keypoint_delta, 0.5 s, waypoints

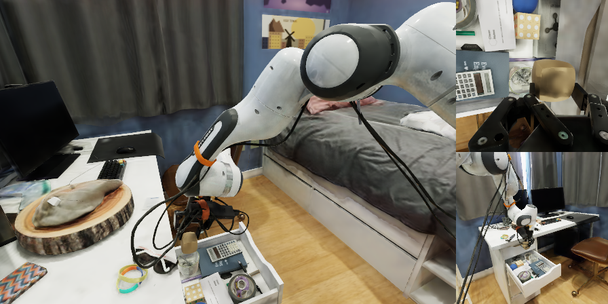R -148 562 586, -33 93 -13, -86 -35 -36, 57. Camera 524, -1 39 92, 100 2 0

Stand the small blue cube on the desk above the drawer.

R473385501493489496560526525
